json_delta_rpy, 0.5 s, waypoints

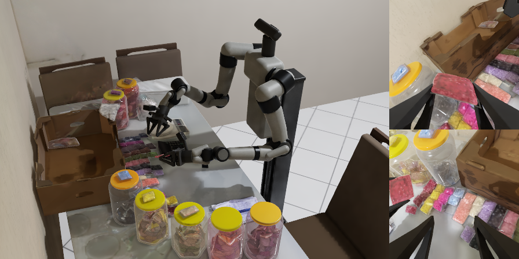R 532 -18 260, 57 52 -64, 53 -82 -20, 54. L 525 130 227, 84 -51 -21, -54 -71 -44, 49. Camera 858 1512 1342, -27 -78 -56, -95 33 0

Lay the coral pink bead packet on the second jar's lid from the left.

{"right": {"position": {"x": -11.1, "y": -32.1, "z": 2.0}, "rotation": {"roll": -2.8, "pitch": -6.2, "yaw": -10.2}}, "left": {"position": {"x": -24.1, "y": 114.1, "z": 20.0}, "rotation": {"roll": -7.5, "pitch": 16.4, "yaw": 22.9}, "grip": 0.50}}
